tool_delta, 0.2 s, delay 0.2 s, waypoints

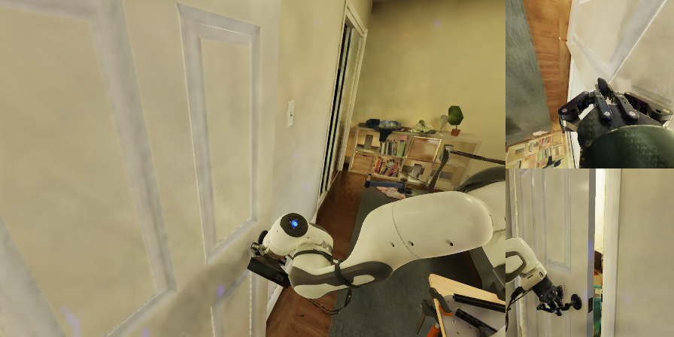R 41 653 625, -20 86 48, -90 -35 25, 22. Camera 738, 0 40 92, 100 0 0

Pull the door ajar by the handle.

R508496454488559532478
